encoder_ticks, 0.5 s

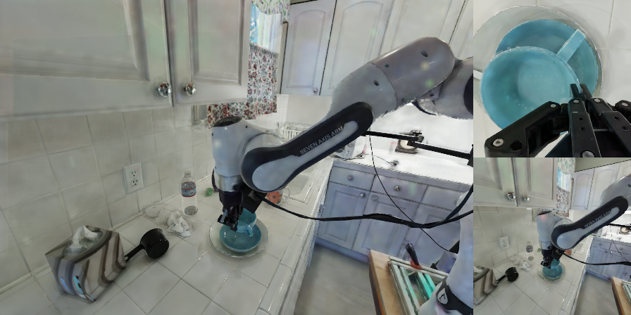R joints 4 18 8 -107 -13 122 24, 611 93 116, 0 -16 -99, 8 98 -16, 4. Camera 409 541 529, 39 -86 -34, -91 -42 4
2094,2253,2141,835,1898,3440,2323,4

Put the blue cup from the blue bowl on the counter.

2096,2266,2143,870,1907,3406,2320,0
